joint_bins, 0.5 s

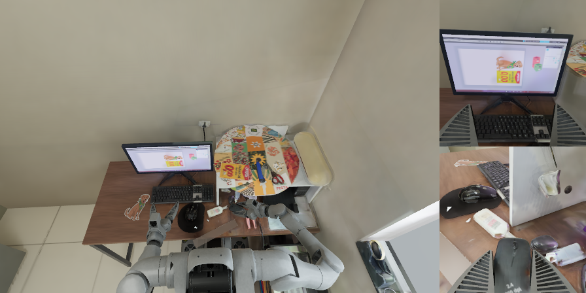R joints -98 -60 -17 -104 26 -11 38, 426 -154 72, 36 68 -64, 88 -47 1, 58. L joints 157 11 -13 -168 -20 26 8, 364 247 328, 93 -3 -37, -2 -100 3, 119. Camera -126 -26 1398, 63 -3 -77, -5 -100 -1

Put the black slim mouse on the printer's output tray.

94 118 154 115 144 129 109 87 128 128 128 128 128 128 128 253
